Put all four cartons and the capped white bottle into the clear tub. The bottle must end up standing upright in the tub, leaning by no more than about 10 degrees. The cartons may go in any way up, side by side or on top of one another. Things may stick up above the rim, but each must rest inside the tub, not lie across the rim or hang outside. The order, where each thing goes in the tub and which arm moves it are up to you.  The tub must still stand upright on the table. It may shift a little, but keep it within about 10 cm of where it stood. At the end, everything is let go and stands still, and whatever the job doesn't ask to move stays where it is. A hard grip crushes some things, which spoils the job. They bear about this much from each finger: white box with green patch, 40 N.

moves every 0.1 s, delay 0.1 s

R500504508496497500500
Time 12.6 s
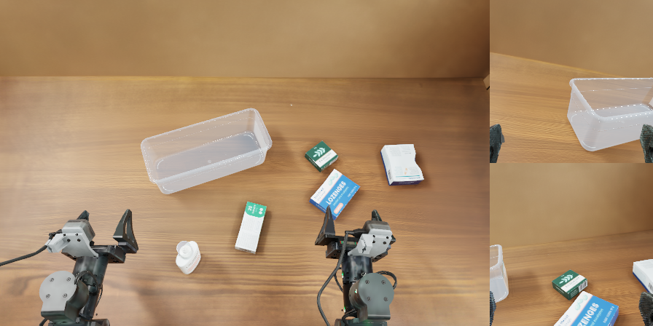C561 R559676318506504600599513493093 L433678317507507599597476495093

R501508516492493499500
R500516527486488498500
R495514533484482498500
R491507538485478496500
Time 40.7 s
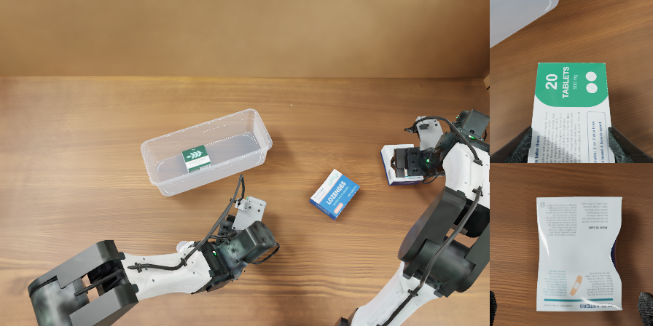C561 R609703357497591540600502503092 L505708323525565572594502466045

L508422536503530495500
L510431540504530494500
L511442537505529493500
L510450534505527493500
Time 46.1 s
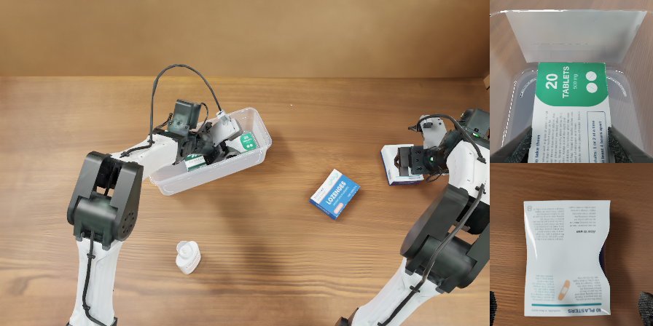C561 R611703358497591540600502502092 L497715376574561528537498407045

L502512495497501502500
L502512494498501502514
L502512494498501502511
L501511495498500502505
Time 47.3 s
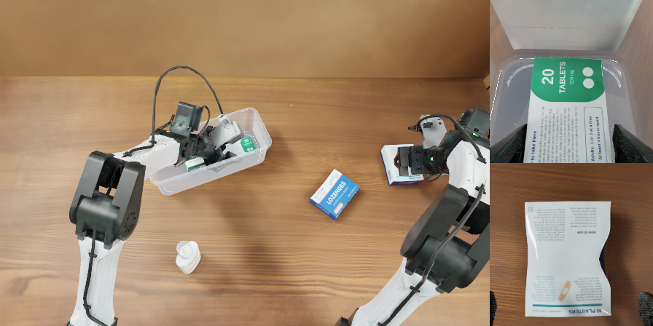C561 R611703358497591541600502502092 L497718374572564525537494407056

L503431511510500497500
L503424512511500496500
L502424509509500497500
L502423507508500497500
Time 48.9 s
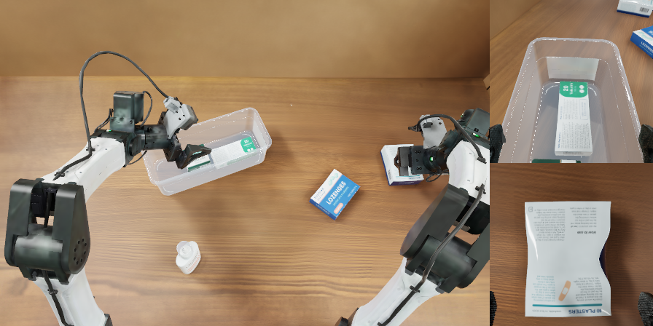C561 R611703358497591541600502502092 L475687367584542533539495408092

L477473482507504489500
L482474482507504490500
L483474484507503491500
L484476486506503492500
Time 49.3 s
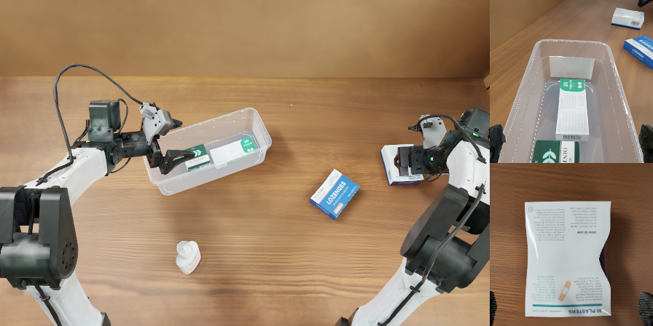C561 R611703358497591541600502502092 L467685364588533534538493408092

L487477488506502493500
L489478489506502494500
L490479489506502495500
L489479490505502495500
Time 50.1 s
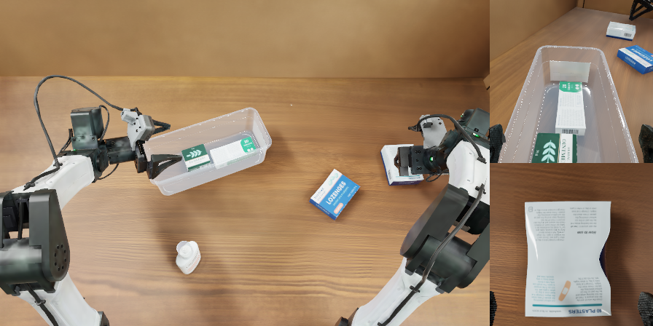C561 R611703358497591541600502502092 L461684361591525534537493407092

L496481494505501498500
L496481494504501498500
L496482494504501498500
L497485495504501498500
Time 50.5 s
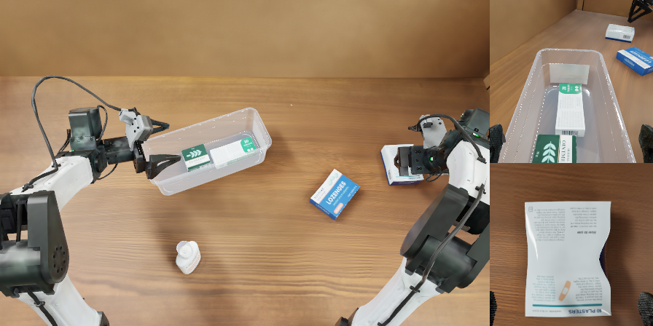C561 R611703358497591541600502502092 L461682360591524535537494407092

L499493496
L500498498
hold
hold
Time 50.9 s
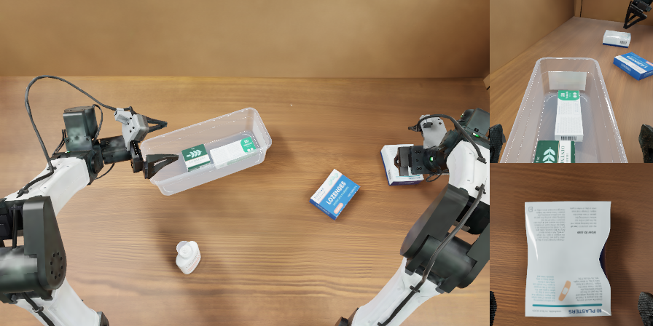C561 R611703358497591541600502502092 L460679359592521534536496407092

hold
R497508507
R494517515499499501500
R494530518
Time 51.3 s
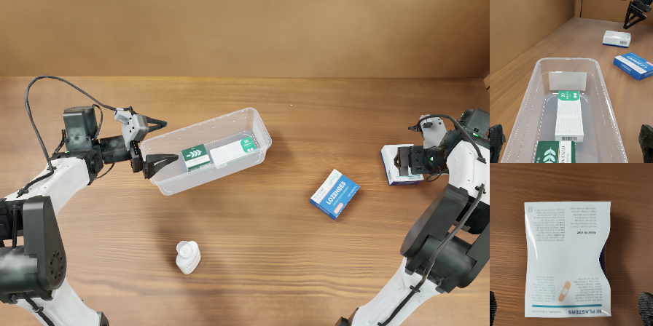C561 R612704359497591541600503502092 L460679359592521534536496407092

R493539518
R495533512
R499527506
R500517501
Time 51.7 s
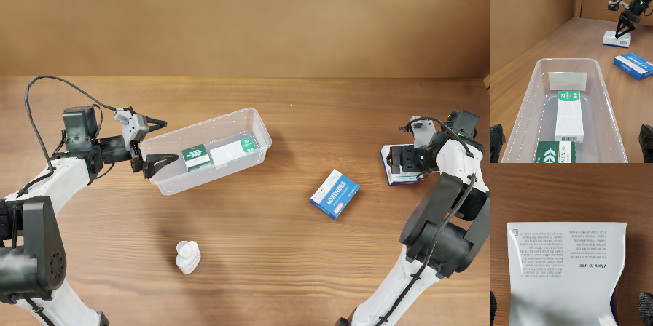C561 R611713364496591541600503503092 L460679359592521534536497407092

R499510500
R500504500
R500503500
R499503500
R499503500
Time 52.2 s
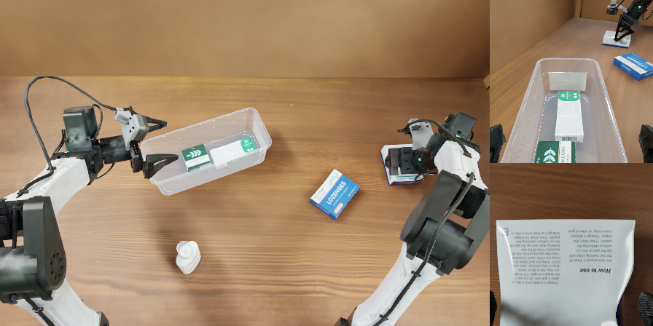C561 R611716365495591540600504503092 L460679359592521534536496407092

R499504499500500499495
R499504499499500499495
R498505497498500500490
R497505496498500500490
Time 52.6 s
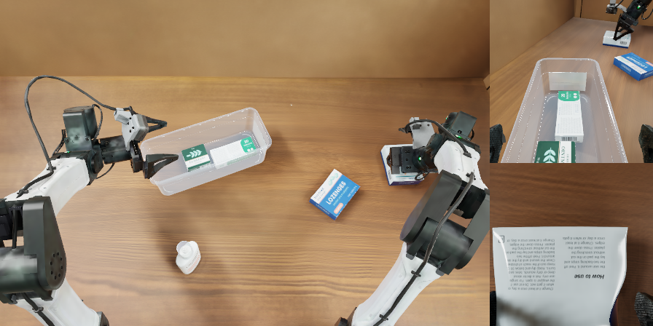C561 R612715365497591541600502503084 L460679359592521534536496407092

R497505496498500500490
R498504496499500500490
R500501498500500500490
R500500499500500500490
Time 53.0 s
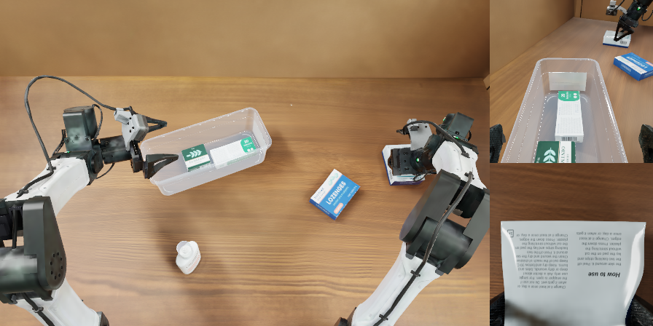C561 R611717365496592540600503503071 L460679359592521534536496407092

R501500499500500500490
R500499499500500500490
R500499499500500500495
R500499499500500500495
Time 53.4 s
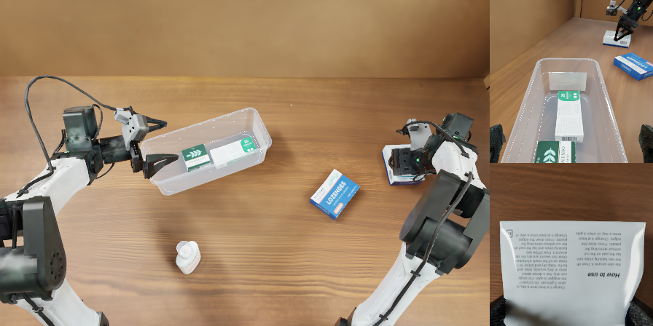C561 R611717365496592540600503503067 L460679359592521534536496407092

R503484503502500499495
R505468508505500498505
R498458508505499498500
R492448509505498497500
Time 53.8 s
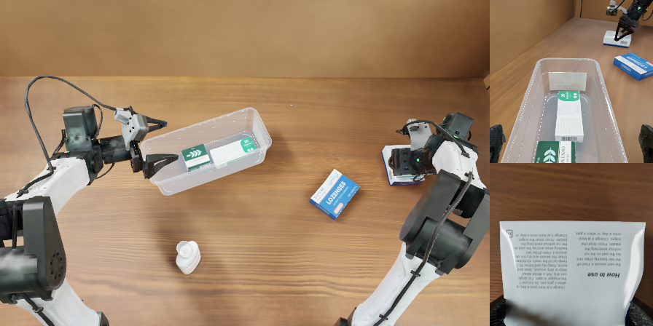C561 R610717364496592539600504503067 L460679359592521534536496407092

R481444512506497497500
R472443517508497496500
R467447517508497497500
R465452514506497498500
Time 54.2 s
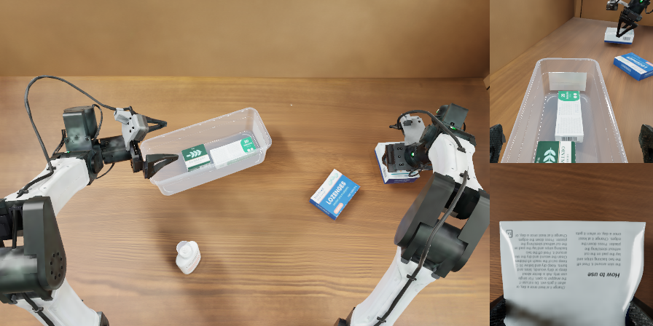C561 R602709364493593536600505506067 L460679359592521534536496407092

R465458510505498498500
R464460510505498498500
R475464509506500498500
R474464508506500498500
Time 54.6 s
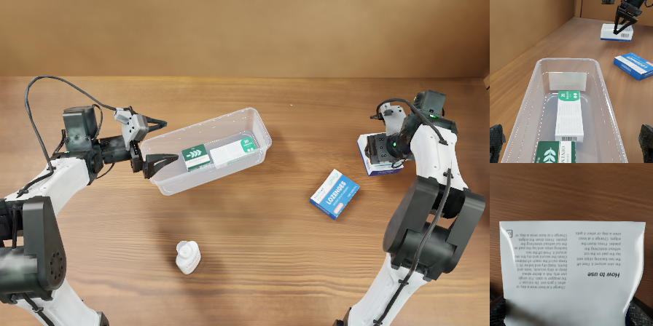C561 R589703366491593535599505511067 L460679359592521534536496407092

R471465507505500498500
R464464506505499499500
R470466507505499499500
R471465508506499499500
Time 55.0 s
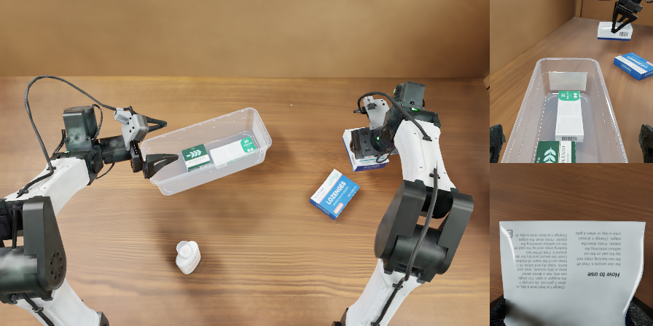C561 R579698367491593534599505514067 L460679359592521534536496407092

R470464509506499499500
R464460511507499498500
R471459512508499499500
R471457513509500499500
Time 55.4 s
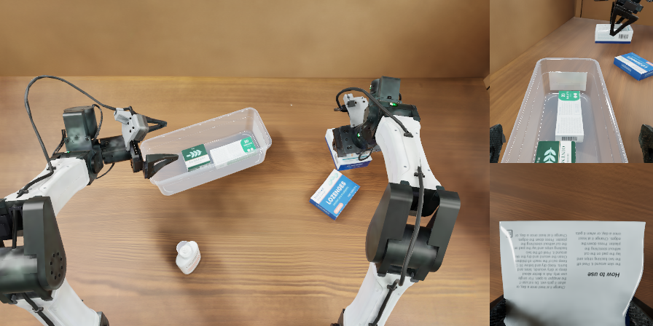C561 R567697367490594531598505517067 L460679359592521534536496407092

R469457513509500499500
R464457513509499499500
R469460512509499499500
R469461512509499500500
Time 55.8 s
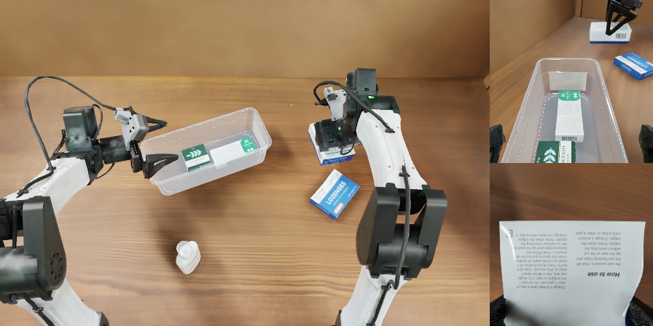C561 R556693369489594532598504520067 L460679359592521534536496407092

R467462511508500500500
R461461512508499500500
R468467511508500500500
R469472512507500500500
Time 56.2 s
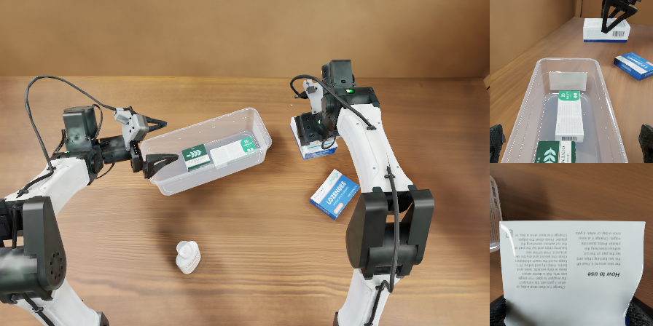C561 R544687371489593534597504523067 L460679359592521534536496407092

R468477511505500500500
R461476513505499500500
R467483511504499501500
R467488510503500501500
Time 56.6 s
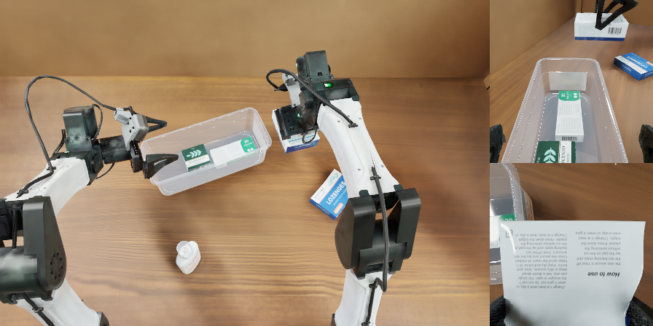C561 R533682373488593536596503526067 L460679359592521534536496407092

R466488510503500500500
R460487512503500500500
R466487510504499500500
R467490510504500501500
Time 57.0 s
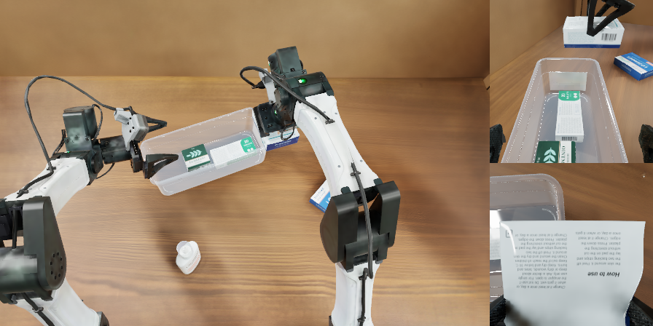C561 R519682374487593535595503530067 L460679359592521534536496407092

R466493510503500501500
R463494511503500501500
R466495509503499501500
R475499508503500501500
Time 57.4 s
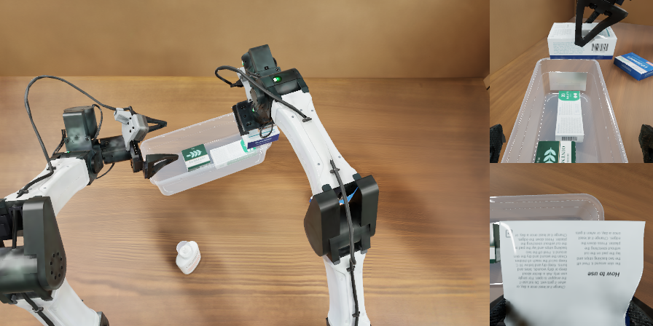C561 R509682376486593534595503531067 L460679359592521534536496407092

R483501508504500501500
R487502509504501500500
R488504507503500500500
R489507505
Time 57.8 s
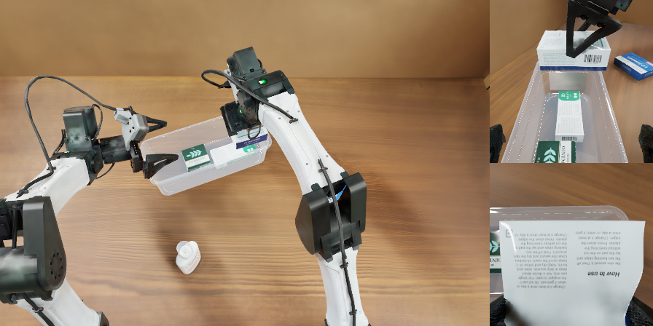C561 R504684377485592535595503532067 L460679359592521534536496407092

R490506506
R492505505
R492506505
R491506504502500500500
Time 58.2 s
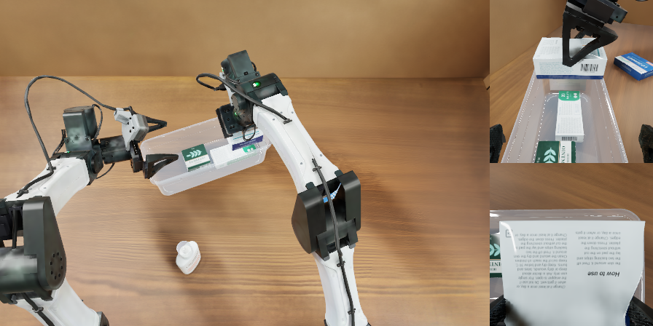C561 R501686378485592536594502533067 L460679359592521534536496407092

R492506503
R495505502
R497502503
R498502503
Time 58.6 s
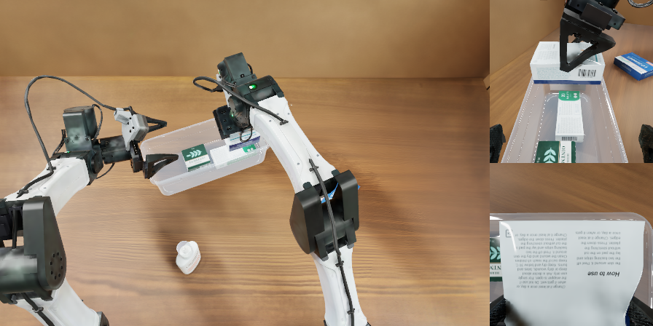C561 R500688378485592536594502533067 L460679359592521534536496407092

R498502503
R498502503
R498501502
R498500502
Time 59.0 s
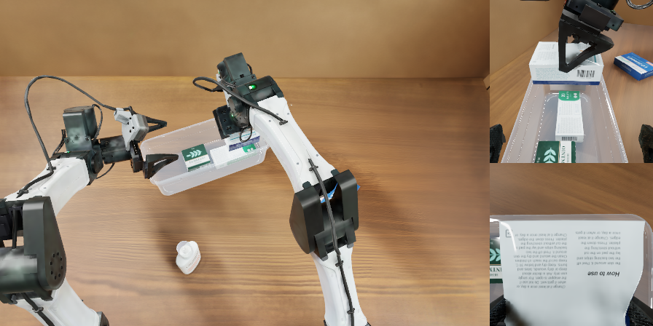C561 R500688378485592536594502533067 L460679359592521534536496407092

R498498502
R499496502
R499495502
R499494502
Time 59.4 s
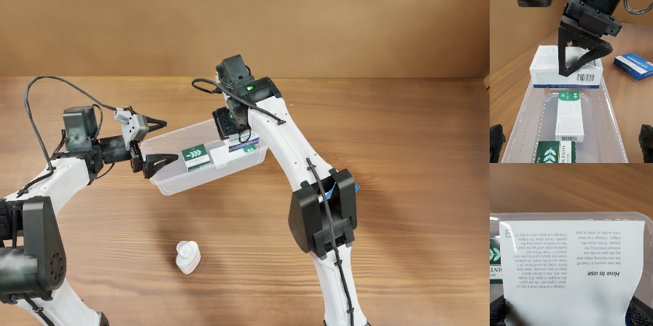C561 R500689378486592536594502533067 L460679359592521534536496407092

R499495502
R499495502
R499496501
R500496501
R500497501
R500497501
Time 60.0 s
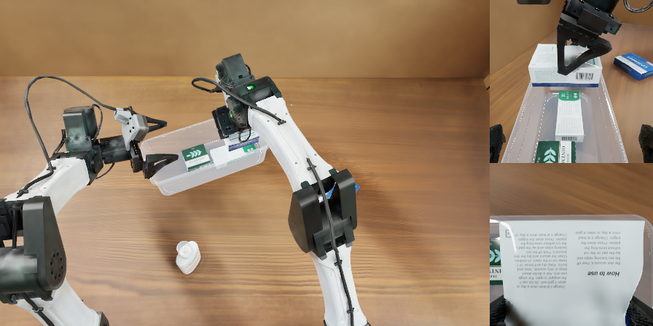C561 R499689378486592537594502533067 L460679359592521534536496407092

hold
hold
hold
hold
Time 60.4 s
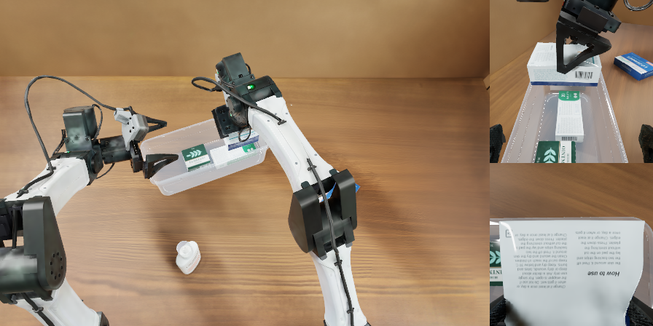C561 R499688379485592537594502533067 L460679359592521534536496407092

R499500498
R498500497500499500500
R497501496
R496503495500498500500
R498503495
R500504493
R502504493
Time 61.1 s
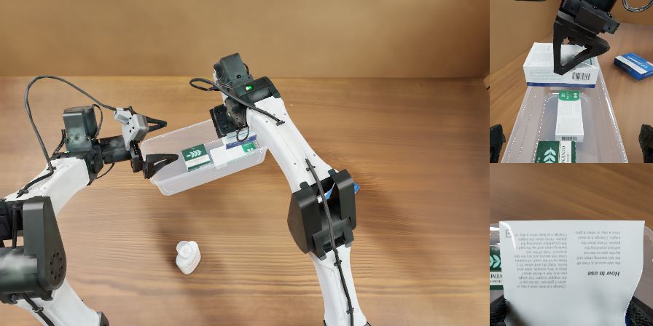C561 R498688379484591538594502534067 L460679359592521534536496407092

R502504493
R503511490
R505519488
R505526487
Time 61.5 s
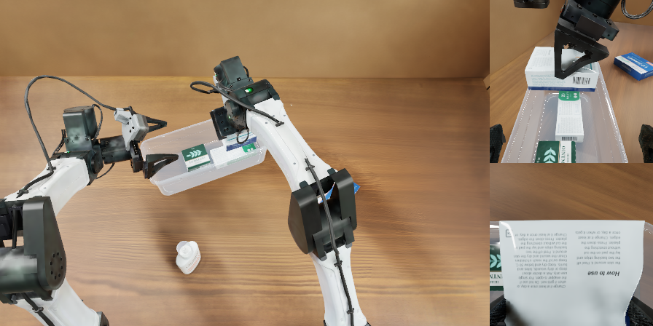C561 R498692379485591538594502534067 L460679359592521534536496407092

R504525489
R504530489496499499500
R504532488495499498500
R504532488494499497500
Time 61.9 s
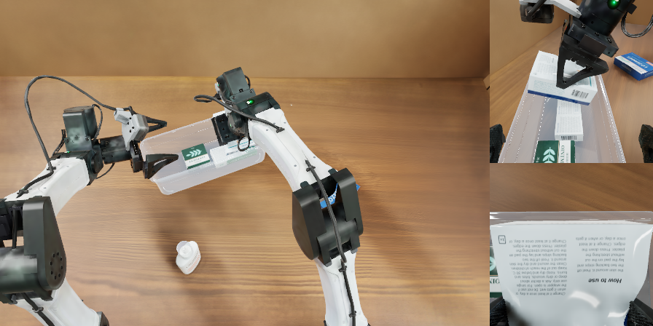C561 R498696379483590541594502534067 L460679359592521534536496407092

R503527491495499498500
R502523494496499499500
R502524493496499498500
R502527492495499498500
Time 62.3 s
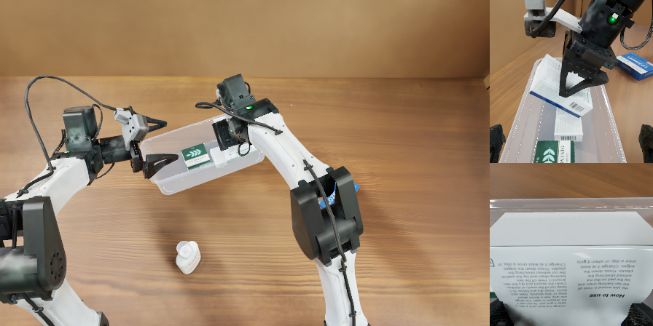C561 R498700378483590541594502534067 L460679359592521534536496407092

R502525492495499498500
R500522496496499498500
R499522498496499498500
R499522499496499498500
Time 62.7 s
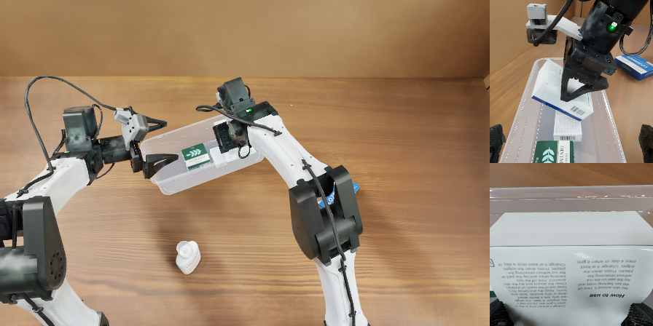C561 R499702378484590540594502534067 L460679359592521534536496407092

R499518499497499499500
R499515499497499499500
R499514498497499499500
R499514498497499499500
R499514498497499499500
R499514498497499499500
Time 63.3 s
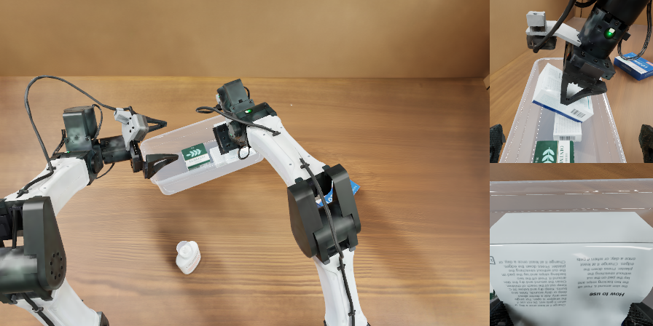C561 R499704378484591539594502534067 L460679359592521534536496407092

R499512498
R499508499
R499504499
R500503499
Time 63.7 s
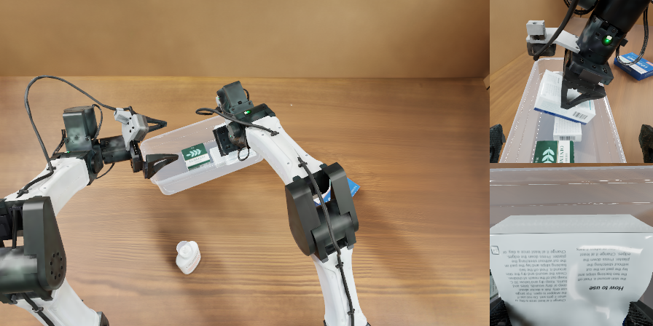C561 R498707378485591538594502534067 L460679359592521534536496407092

R500502499
R501502499
R501502499
hold
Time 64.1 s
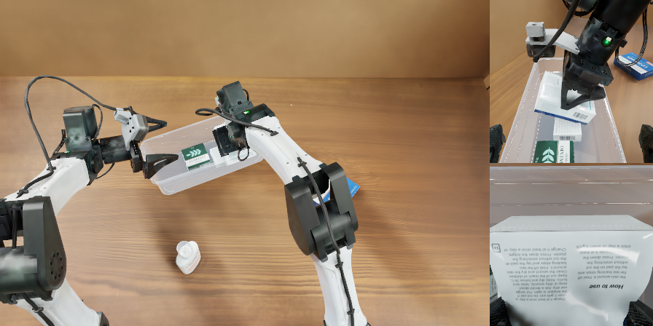C561 R498707378485591537594502535067 L460679359592521534536496407092

hold
R501501499500500500514
R501501499500500500511
R501500499500500500505
R501497500
